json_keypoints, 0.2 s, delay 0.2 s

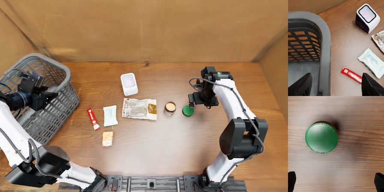R 368 -253 120, -1 0 -100, 2 -100 0, 92. L 337 432 321, 67 -36 -65, -51 -86 -6, 55. Camera 31 38 858, 47 1 -88, 0 -100 -1
{"right": {"points": [368.8, -253.2, 240.3, 366.7, -196.8, 120.5, 369.3, -308.6, 120.1]}, "left": {"points": [256.6, 474.9, 399.0, 318.3, 400.0, 319.1, 356.6, 463.9, 323.6]}}

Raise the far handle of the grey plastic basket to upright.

{"left": {"points": [256.5, 500.4, 390.5, 326.5, 424.0, 321.6, 357.9, 482.3, 320.6]}}
